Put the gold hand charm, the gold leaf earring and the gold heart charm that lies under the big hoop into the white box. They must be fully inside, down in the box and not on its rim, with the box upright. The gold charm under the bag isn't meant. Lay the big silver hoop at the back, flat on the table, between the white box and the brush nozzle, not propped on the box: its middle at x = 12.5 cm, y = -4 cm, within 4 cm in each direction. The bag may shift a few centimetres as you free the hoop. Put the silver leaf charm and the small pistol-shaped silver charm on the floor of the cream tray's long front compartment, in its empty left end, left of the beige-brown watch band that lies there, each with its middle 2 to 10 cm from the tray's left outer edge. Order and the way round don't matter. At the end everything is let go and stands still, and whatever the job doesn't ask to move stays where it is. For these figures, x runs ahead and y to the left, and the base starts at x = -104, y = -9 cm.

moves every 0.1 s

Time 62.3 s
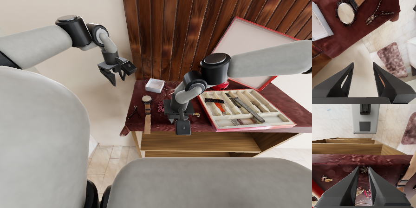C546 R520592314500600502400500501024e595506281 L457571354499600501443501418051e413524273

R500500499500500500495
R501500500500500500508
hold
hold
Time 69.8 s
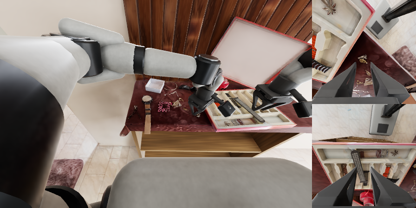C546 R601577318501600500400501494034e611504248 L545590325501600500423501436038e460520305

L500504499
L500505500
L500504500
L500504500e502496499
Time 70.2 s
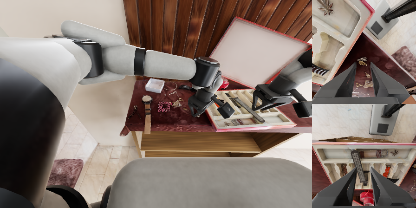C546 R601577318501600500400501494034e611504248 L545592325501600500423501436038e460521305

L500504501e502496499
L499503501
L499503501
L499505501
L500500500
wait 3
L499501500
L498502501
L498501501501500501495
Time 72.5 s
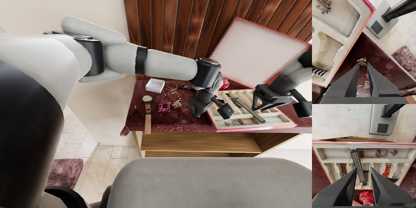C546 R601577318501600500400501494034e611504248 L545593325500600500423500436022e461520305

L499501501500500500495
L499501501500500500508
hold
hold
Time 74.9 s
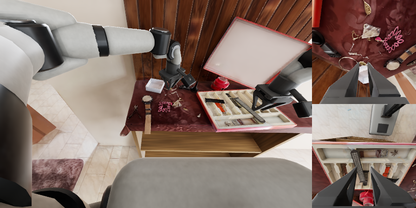C546 R601577318501600500400501494033e611504248 L516580358500600509422506437021e445514297

L459497542504499500500
L461500540503499500500
L463503538503499500500
L475515525
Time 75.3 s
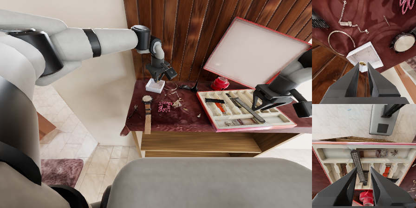C546 R601577318501600500400501494033e611504248 L501581374500599514423509437021e443518298

L487525513
L498522503
L501517500
L501508501
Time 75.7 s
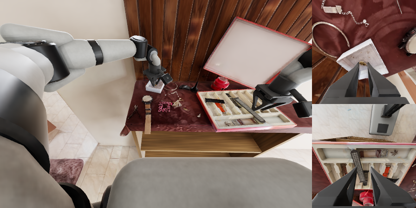C546 R601577318501600500400501494033e611504248 L499590376500599513423509437021e443522299

L500503502
hold
hold
hold
hold
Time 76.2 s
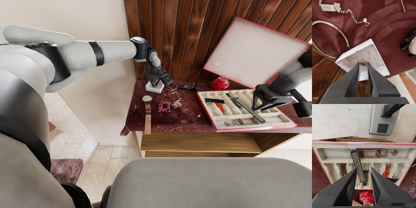C546 R601577318501600500400501494033e611504248 L499590376500599514423509437021e443522299

L500499500501500500514
L500499500501500500508
hold
hold
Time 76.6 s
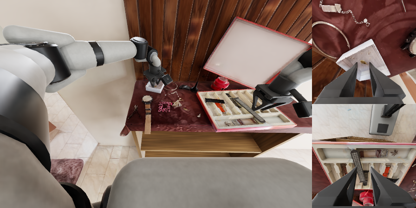C546 R601577318501600500400501494033e611504248 L499590376500599514423509437030e443522299

hold
hold
L499492500
L499485500
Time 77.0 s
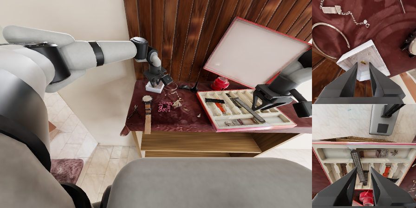C546 R601577318501600500400501494033e611504248 L499590376500599514423509437030e443522299

L502475497499499500500
L505466493499498500500
L517472481499496500500
L526484468498494500500
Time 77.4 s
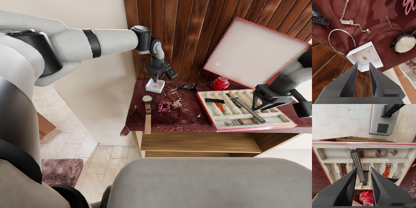C546 R601577318501600500400501494033e611504248 L504580371500599514426509434030e442517297

L532494459496494500500
L531497459496494500500
L532496460496494500500
L535496458496494499500
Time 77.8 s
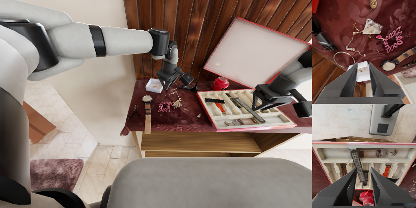C546 R601577318501600500400501494033e611504248 L516580355500600508433506426030e445513297

L536497457496495499500
L535498458496495500500
L534503461496495500500e522493506
L533508463497496499500e523497508
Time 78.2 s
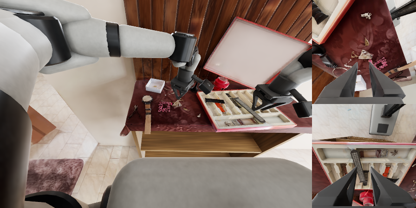C546 R601577318501600500400501494033e611504248 L529581339500600503440502420030e451511299

L522517474498497500500
L514524484498498500500
L507522492
L504516496
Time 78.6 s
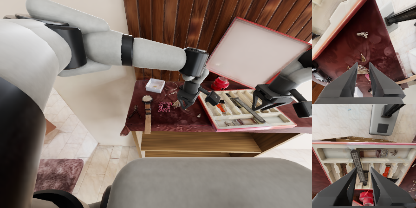C546 R601577318501600500400501494033e611504248 L534589332500600501442500419030e455514301

L502506500
L501502500
hold
hold
L503502500
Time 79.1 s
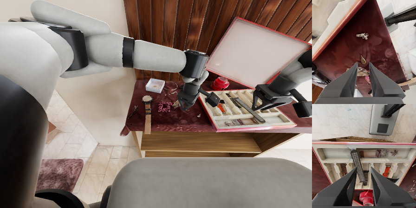C546 R601577318501600500400501494033e611504248 L534590332500600501442500418030e456515302

L504504499
L503505499
L501505500
L500504501
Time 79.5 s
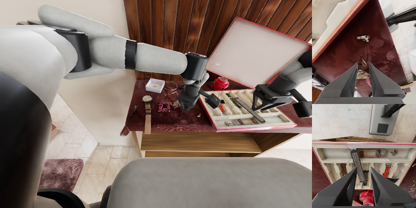C546 R601577318501600500400501494033e611504248 L535592332500600500442500418030e457516302

L500503500
L501502500
L501502500
L501501500500500500495
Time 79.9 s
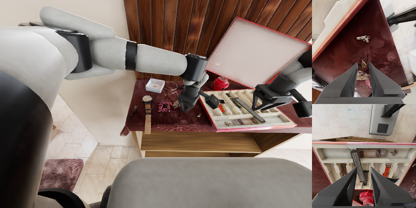C546 R601577318501600500400501494033e611504248 L535592332500600500442500418029e457517303

L501501500500501500495
L500501500500501500495
L500501500500500500495
L500501501500500500495
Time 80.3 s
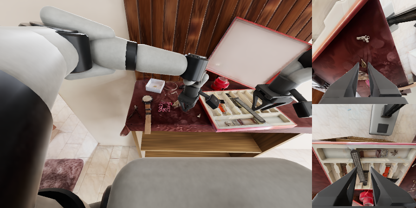C546 R601577318501600500400501494033e611504248 L535593332500600500442500418022e457517303

L500501500500500500495
L500501500500500500495
L500501500500501500495
L500501500500501500495
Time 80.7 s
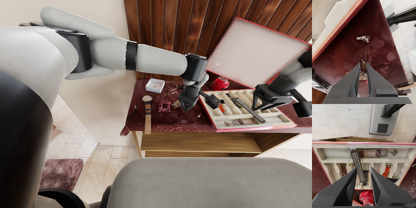C546 R601577318501600500400501494033e611504248 L535593332500600500442500418016e457517303

L500500500500501500495
L500500500500500500495
L500500500500500500495
L500500500500500500495
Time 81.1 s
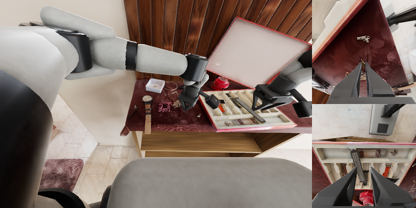C546 R601577318501600500400501494033e611504248 L535593332500600501442500418011e457517303

L500500500500500500495
L500500500500500500495
L500500500500500500495
L500500500500500500507
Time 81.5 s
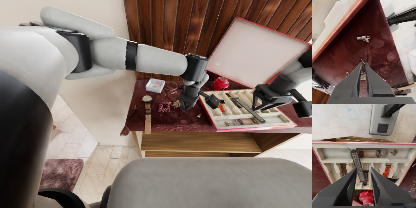C546 R601577318501600500400501494033e611504248 L535593332500600501442500418011e457516303

hold
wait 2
L500493500
L500486500
L499473501
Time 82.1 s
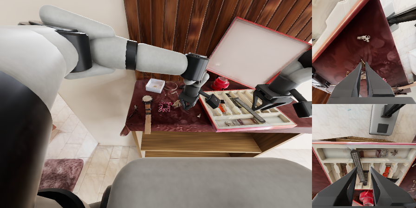C546 R601577318501600500400501494033e611504248 L535591332500600501442501418011e456515302

L498463502501500500500
L487467516503500500500
L476477527504501500500
L466487539504499500500
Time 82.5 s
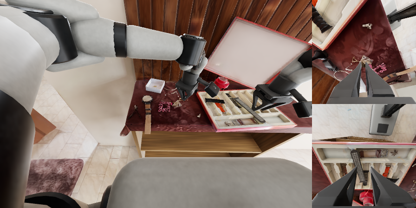C546 R601577318501600500400501494033e611504248 L532581337501600504441504420011e453510299

L463493543504498500500
L465495543504499500500
L465497541504499501500
L465497541504499500500
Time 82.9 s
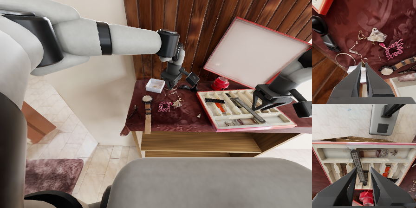C546 R601577318501600500400501494033e611504248 L517580357500599512441510420011e447511297

L466497541503499500500
L467500540503499500500
L469503537504499500500
L479513523
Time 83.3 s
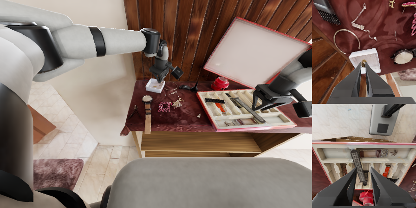C546 R601577318501600500400501494033e611504248 L505582373500599517442514420011e445515298

L488521513
L497519504
L499514501
L502507500
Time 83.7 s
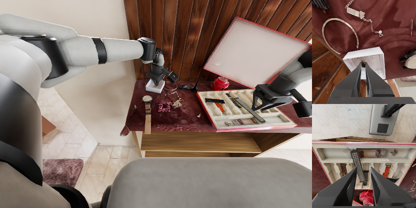C546 R601577318501600500400501494033e611504248 L502589375500599517443514419011e444519299

L502503500
hold
hold
L501498500
L501498500
L501498500
L500498500
L501498500
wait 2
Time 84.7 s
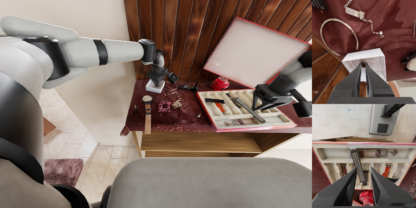C546 R601577318501600500400501494033e611504248 L502590375500599517443514419011e444519299

L500499500501500500514
L500499500501500500509
hold
hold
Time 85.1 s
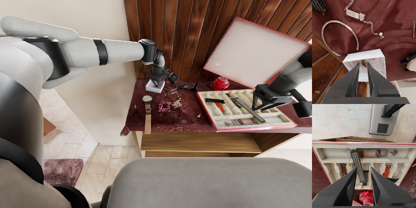C546 R601577318501600500400501494033e611504248 L503590375500598518442515420021e444519299

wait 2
L499491500
L499483500
L504474496499507501505
L509469491498515502505
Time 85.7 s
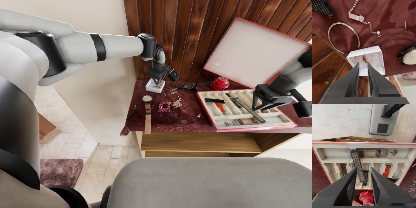C546 R601577318501600500400501494033e611504248 L504584374500598518437514424023e444517298

L518478483498524502519
L522490479497530503516
L523497477497532503509
L524499478497531503500
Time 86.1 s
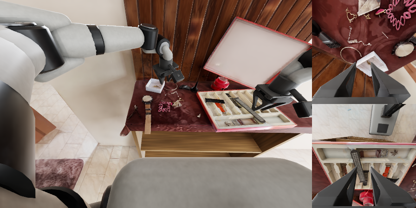C546 R601577318501600500400501494033e611504248 L512579367503599514413510452039e444515298

L525500477497531503500
L526501477497532503500
L526500478497532504500
L526500478498532504500
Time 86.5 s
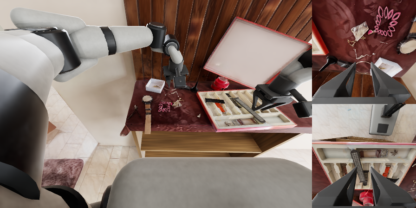C546 R601577318501600500400501494033e611504248 L523579356504600508400504501039e451518302

L527504478498532503500
L526508478497532503500
L519519484497529503500e530508511
L514525489498527503500e528511509
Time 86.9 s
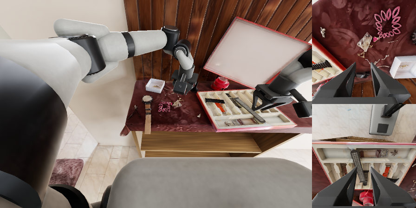C546 R601577318501600500400501494033e611504248 L531584349502600504410500543039e460521306

L508523493499515502500
L507518495499504500500
L503508498
L502502499
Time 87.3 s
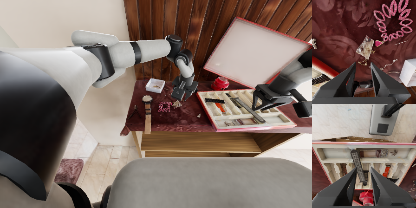C546 R601577318501600500400501494033e611504248 L532590348501600503414499550039e463525308

L503499499
L502499499
L502499499
L502499500
hold
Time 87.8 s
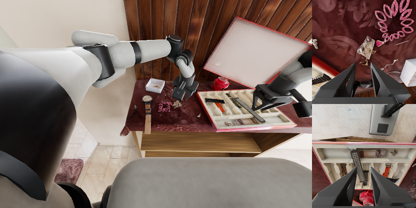C546 R601577318501600500400501494033e611504248 L533590347501600503414499550039e463525308

hold
hold
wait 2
L499501501
L499503501
